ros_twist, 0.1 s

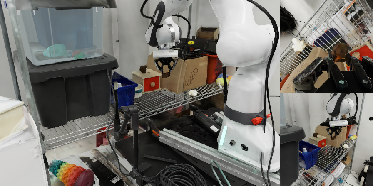R 668 -198 148, 10 -16 -98, 66 75 -6, 35. Camera -428 650 569, 80 -48 -37, -52 -85 -1

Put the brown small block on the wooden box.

twist: {linear: {x: 0.140, y: 0.013, z: 0.045}, angular: {x: 0.01, y: -0.07, z: 0.35}}
gripper: {position: 0.000}
